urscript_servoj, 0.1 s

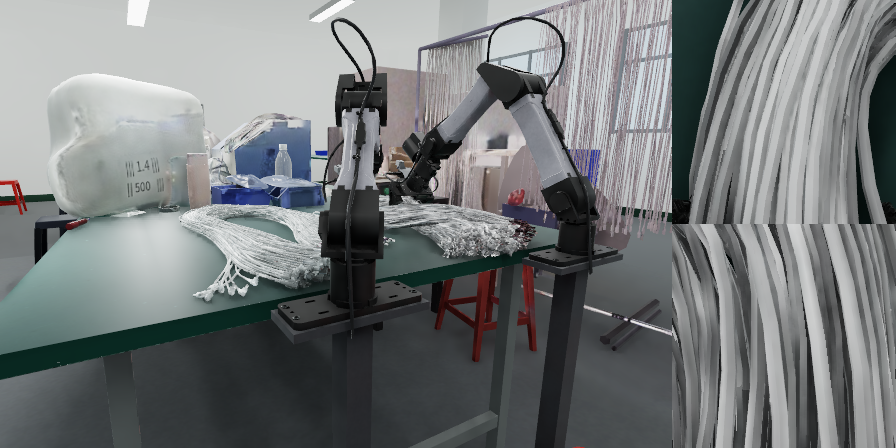R joints 3 121 78 -8 2 8, 528 -242 36, 63 -1 -78, -9 -99 -6, 85. L joints -35 140 108 -16 -16 -33, 535 -58 32, 68 -15 -72, -1 -98 19, 57. Camera -438 527 229, 86 -47 -20, -48 -88 0
servoj([0.0481, 2.1039, 1.3633, -0.1464, 0.0340, 0.1366]) # right
rq_move(26) # right
servoj([-0.6119, 2.4510, 1.8905, -0.2798, -0.2774, -0.5747]) # left
rq_move(100) # left

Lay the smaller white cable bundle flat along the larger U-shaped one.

servoj([0.0542, 2.0055, 1.3496, -0.1431, 0.0529, 0.1286]) # right
rq_move(135) # right
servoj([-0.6213, 2.3584, 1.8596, -0.2649, -0.3032, -0.5660]) # left
rq_move(209) # left
